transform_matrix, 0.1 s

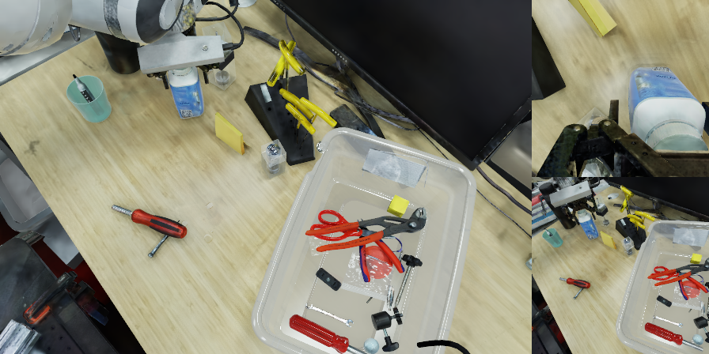R 614 235 106, 1 0 -100, -80 60 -1, 75. Camera 309 -282 813, 33 32 -89, 69 -72 0
matrix: -0.596 -0.803 0.010 0.614 -0.803 0.596 -0.002 0.235 -0.004 -0.010 -1.000 0.106; gripper: 0.075

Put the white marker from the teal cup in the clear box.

matrix: -0.596 -0.803 0.003 0.612 -0.803 0.596 -0.003 0.234 0.000 -0.004 -1.000 0.127
